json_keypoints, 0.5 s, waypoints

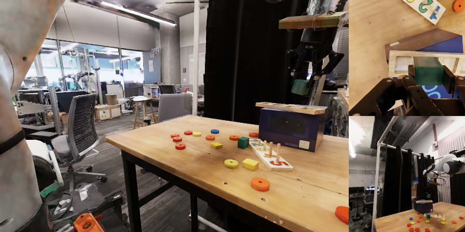R 709 -148 215, 7 20 -98, 21 96 21, 37. Camera 65 -305 231, 63 75 -20, 76 -65 -3
{"arm": {"points": [700.4, -171.8, 331.9, 703.0, -175.5, 208.7, 714.8, -121.1, 220.4]}}

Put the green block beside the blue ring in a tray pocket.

{"arm": {"points": [718.6, -183.9, 309.0, 722.1, -170.4, 189.4, 728.1, -151.4, 193.5]}}
